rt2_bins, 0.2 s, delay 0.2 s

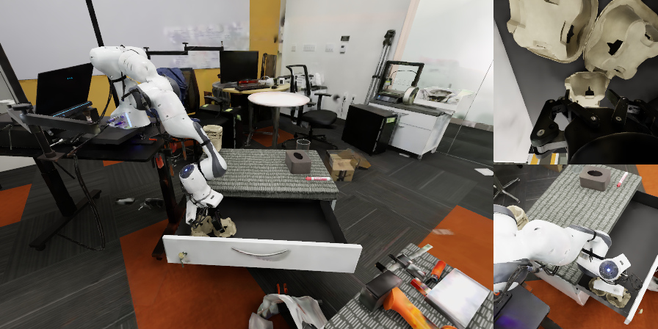R 564 -312 -154, 33 13 -93, -37 93 0, 88. Camera 817 -1062 598, -15 87 -47, 99 17 0

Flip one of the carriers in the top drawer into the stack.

0 129 127 127 127 128 129 0
